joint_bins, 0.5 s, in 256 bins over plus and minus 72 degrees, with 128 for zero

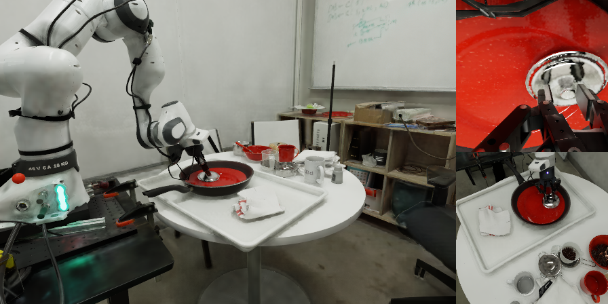R joints 38 47 -15 -132 2 200 44, 538 185 47, 42 2 -91, 26 96 14, 32. Camera 32 -776 450, 52 81 -28, 84 -55 -3

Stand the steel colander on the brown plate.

128 122 127 125 128 125 127 93
